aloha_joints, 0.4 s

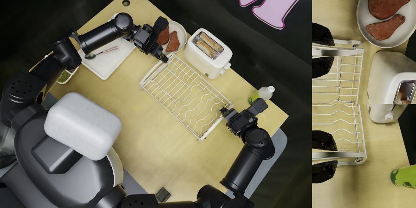R joints -54 -38 38 -63 -106 69 -39, 564 -255 125, 29 25 -93, -7 -96 -28, 21. L joints -52 30 -40 -66 116 60 57, 566 152 126, 29 -25 -92, 7 -96 28, 22. Camera 150 -194 1228, 19 19 -96, 69 -72 0
[-0.915, 0.526, -0.705, -1.160, 2.027, 1.056, 0.989, 0.23, -0.941, -0.665, 0.669, -1.098, -1.858, 1.202, -0.684, 0.22]

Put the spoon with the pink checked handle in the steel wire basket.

[-0.913, 0.555, -0.679, -1.210, 2.116, 1.068, 1.069, 0.32, -0.959, -0.686, 0.647, -1.118, -1.937, 1.238, -0.761, 0.33]
